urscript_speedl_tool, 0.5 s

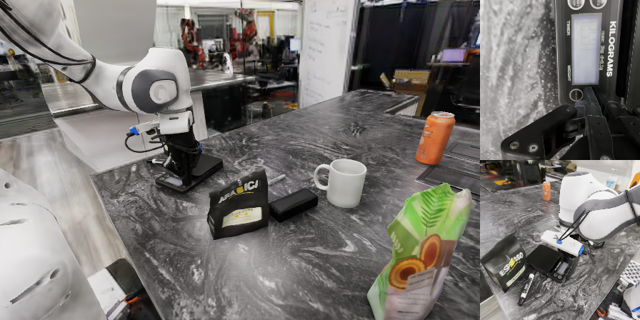R -174 362 596, -1 100 -1, 60 1 80, 0. Camera 390, -2 45 89, 100 5 0

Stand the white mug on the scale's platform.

speedl(in_tool([-0.133, 0.051, -0.156, -0.01, 0.00, 0.03]), a=5)
rq_move(209)
